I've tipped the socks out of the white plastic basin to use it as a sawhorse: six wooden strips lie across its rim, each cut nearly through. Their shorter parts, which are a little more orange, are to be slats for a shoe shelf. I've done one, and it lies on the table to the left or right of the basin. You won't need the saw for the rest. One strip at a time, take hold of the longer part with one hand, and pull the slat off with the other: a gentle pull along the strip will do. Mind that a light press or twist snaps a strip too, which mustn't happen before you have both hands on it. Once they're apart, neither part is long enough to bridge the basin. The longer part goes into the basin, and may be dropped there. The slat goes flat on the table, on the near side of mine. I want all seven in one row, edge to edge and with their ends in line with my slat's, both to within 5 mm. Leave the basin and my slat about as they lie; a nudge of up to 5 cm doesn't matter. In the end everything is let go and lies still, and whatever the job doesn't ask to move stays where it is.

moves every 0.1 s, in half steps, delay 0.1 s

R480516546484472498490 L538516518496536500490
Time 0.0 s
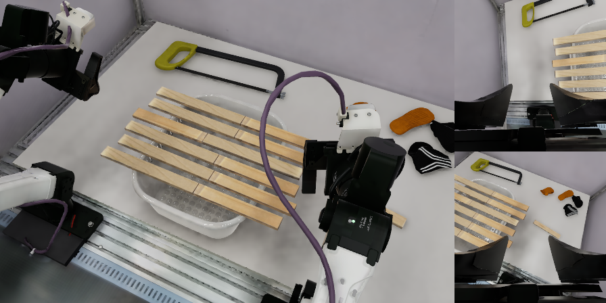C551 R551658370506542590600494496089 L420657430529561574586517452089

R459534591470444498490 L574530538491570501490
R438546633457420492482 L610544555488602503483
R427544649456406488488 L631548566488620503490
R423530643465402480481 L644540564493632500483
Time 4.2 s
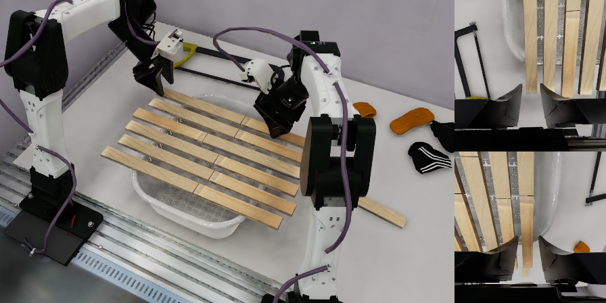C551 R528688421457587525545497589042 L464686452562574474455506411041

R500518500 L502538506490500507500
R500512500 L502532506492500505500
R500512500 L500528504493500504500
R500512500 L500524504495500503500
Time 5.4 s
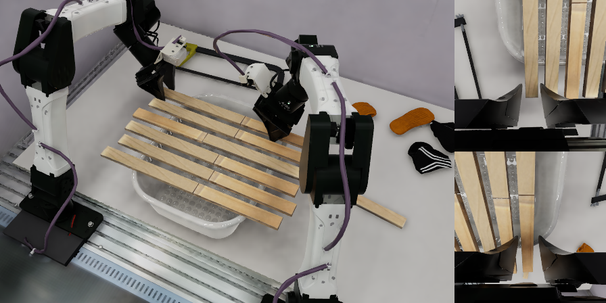C551 R527691421457587523545499589042 L464691452560574469455499411041

L499496503
L501496502
L501496502
L501496502
L499496503
L499496503
L499496503
L501496502503500501473
L501496502503500501473
L501496502503500501481
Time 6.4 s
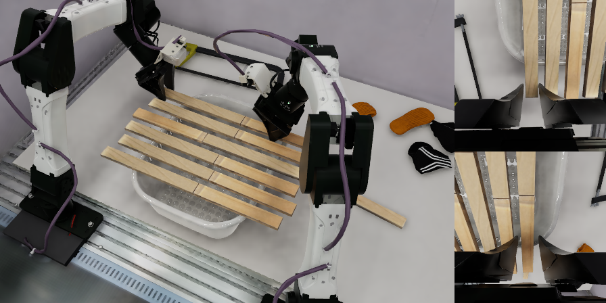C551 R527691421457587523545499589042 L464691452560574469455499411031

L499496503503500501488
L498496501501500502488
L498498501500500500488
R500498500499500498472
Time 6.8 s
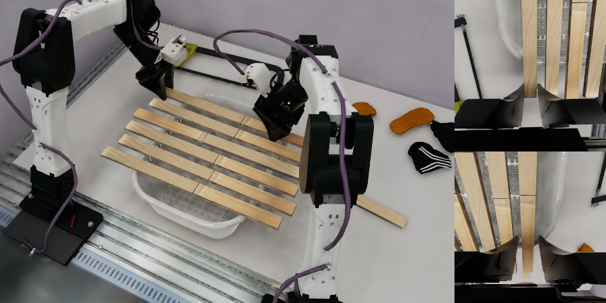C551 R527691421457587523545499589042 L464691453560574470455500411028

R500498500499500498472
R500498500500500500479
R502498499500500500487
R502498499500500500487
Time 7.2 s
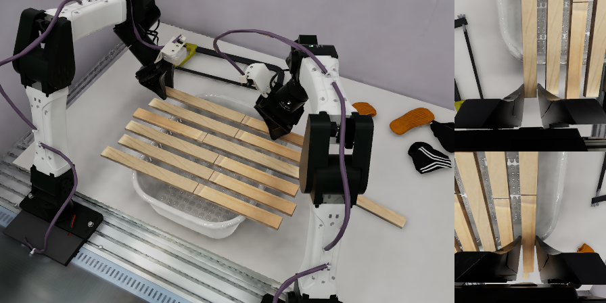C551 R527691421457587522545499589028 L464691453560575470455500411028

R500498500500500500487
R510496493 L501498497
R520494490 L501496497
R526486485 L501490497
R531480482 L500484500
R536464479 L500472500
R539450475 L500464500
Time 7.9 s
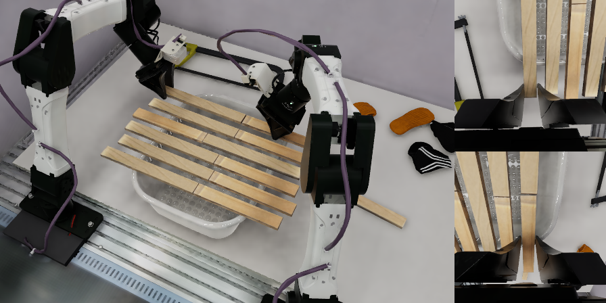C551 R529690421455587522544500590028 L464690453560575470455501411028

R535440477 L500462496
R524440478 L498466494
R512456478 L497480492
R506474480 L497490492
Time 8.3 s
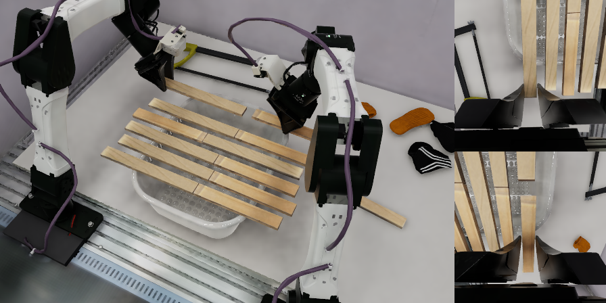C551 R534684420456587523545499589028 L465684454560575471454503411028

R504486481 L497500492
R505486485 L498504494
R505486490 L500504496
R505486492
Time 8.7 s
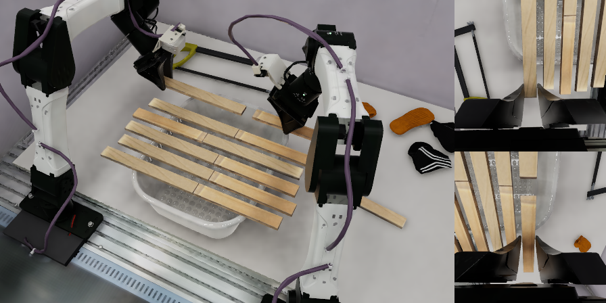C551 R534683419456587521544501590028 L464683453560575470454501411028

R506486494
R504486495
R502486496
R502486499
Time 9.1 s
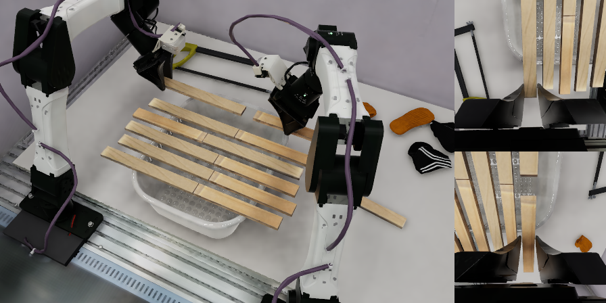C551 R534683418456587521544501590028 L464683453559575470454501411028

R502490499
R502496499
hold
hold
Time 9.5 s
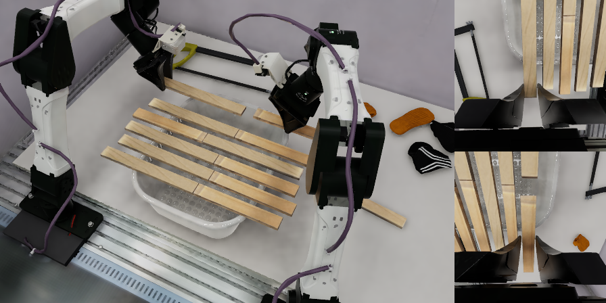C551 R534681417456587522544499590028 L464683453559575470454501411028

hold
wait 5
R542502468503502498490 L524500489
R583502437505504497490 L545502478
R621500407509508496490 L563502469
